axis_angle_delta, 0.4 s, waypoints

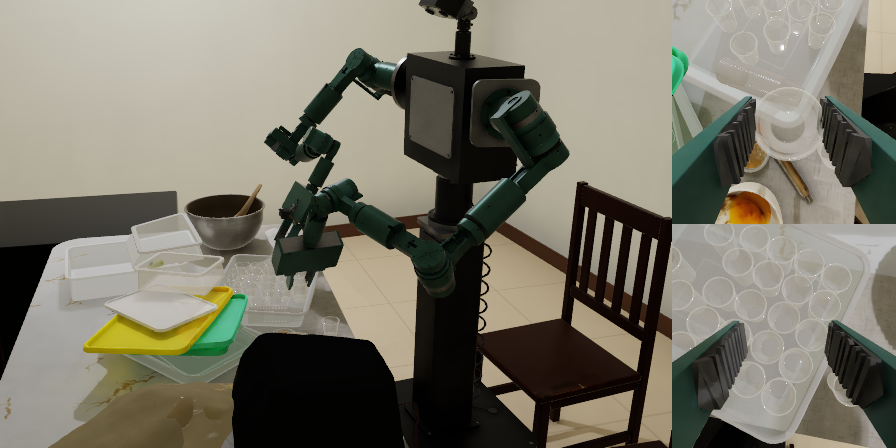R 378 -198 128, 53 3 -85, 5 -100 0, 55. L 427 108 142, 1 -55 -84, -100 -3 0, 41. Camera 902 1676 888, -32 -88 -34, -94 34 0

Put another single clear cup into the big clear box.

right position: -4.7 -6.5 -2.6; rotation: -0.01 -0.11 -0.99 16.4; gripper: 5.5
left position: 1.3 -8.8 -1.5; rotation: 0.00 0.02 -1.00 11.5; gripper: 3.9
